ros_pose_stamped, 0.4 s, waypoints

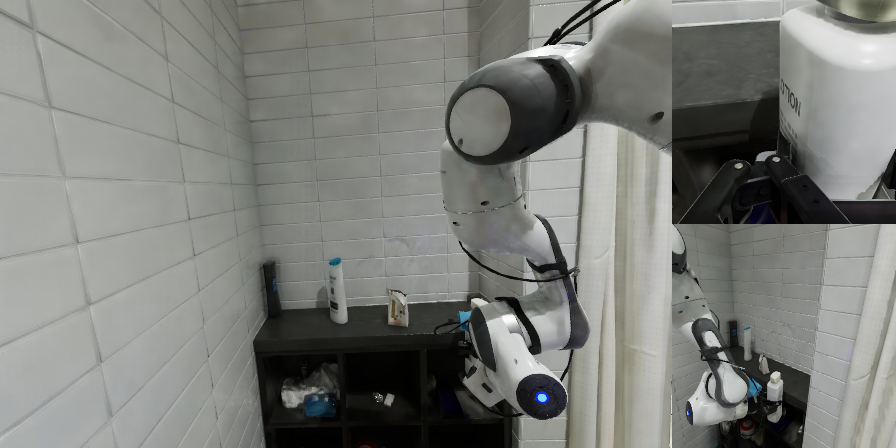R 528 -212 294, 73 -61 -32, -64 -77 -1, 60. Camera 80 420 740, 89 -44 -13, -45 -89 -7
pose: {position: {x: 0.5284, y: -0.2123, z: 0.2942}, orientation: {x: 0.763, y: -0.280, z: 0.549, w: 0.195}}
gripper: {position: 0.0600}

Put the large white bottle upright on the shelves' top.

pose: {position: {x: 0.5362, y: -0.2124, z: 0.4219}, orientation: {x: 0.758, y: -0.298, z: 0.540, w: 0.212}}
gripper: {position: 0.0204}
